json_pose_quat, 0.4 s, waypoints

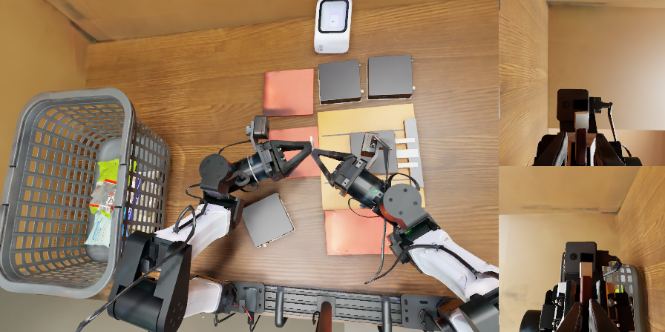R 309 18 202, 60 80 0, 0 0 -100, 6. L 323 41 201, 37 -93 0, 1 0 100, 17. Camera 145 -11 858, 21 24 -95, 4 -97 -24
{"right": {"position": [0.309, 0.018, 0.202], "rotation": [0.671, -0.671, 0.223, -0.222], "gripper": 0.006}, "left": {"position": [0.323, 0.041, 0.201], "rotation": [0.695, 0.694, 0.136, 0.131], "gripper": 0.017}}

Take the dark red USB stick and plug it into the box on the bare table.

{"right": {"rotation": [0.672, -0.671, 0.223, -0.222], "gripper": 0.000}, "left": {"position": [0.324, 0.041, 0.201], "rotation": [0.695, 0.694, 0.137, 0.132], "gripper": 0.010}}
